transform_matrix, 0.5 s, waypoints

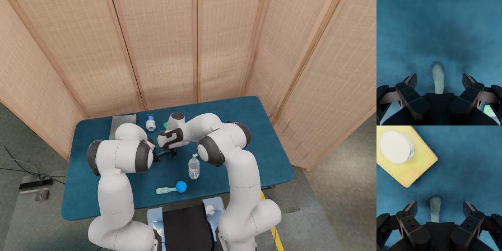R 521 71 29, -9 24 -97, -95 -31 1, 85. L 507 152 21, 13 -38 -91, 95 31 0, 85. Camera -155 -14 1262, 57 -4 -82, -10 -99 -2
right matrix: 0.301 -0.949 -0.090 0.521 -0.919 -0.314 0.238 0.071 -0.254 0.012 -0.967 0.029; gripper: 0.085
left matrix: -0.287 0.949 0.129 0.507 0.868 0.315 -0.385 0.152 -0.406 0.001 -0.914 0.021; gripper: 0.085

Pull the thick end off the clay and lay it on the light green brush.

right matrix: 0.295 -0.952 -0.084 0.528 -0.917 -0.306 0.256 0.077 -0.269 0.002 -0.963 0.023
left matrix: -0.288 0.949 0.126 0.505 0.868 0.315 -0.385 0.150 -0.405 -0.001 -0.914 0.022
